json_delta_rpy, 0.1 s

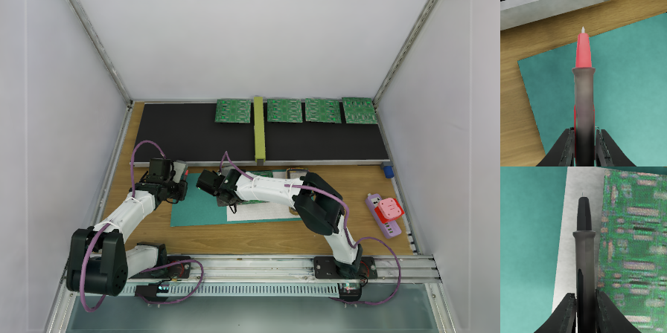R 241 70 65, 41 1 -91, 18 -98 7, 12. L 274 261 62, 51 -15 -85, -26 -97 1, 12. Camera -164 7 950, 51 0 -86, 0 -100 0

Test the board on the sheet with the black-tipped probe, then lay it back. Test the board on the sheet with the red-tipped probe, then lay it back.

{"right": {"position": {"x": -0.2, "y": 4.8, "z": -6.4}, "rotation": {"roll": -0.4, "pitch": -1.2, "yaw": 0.4}, "grip": 0.00}, "left": {"position": {"x": -2.1, "y": 3.2, "z": -8.2}, "rotation": {"roll": 0.3, "pitch": 0.1, "yaw": 0.1}, "grip": 0.00}}
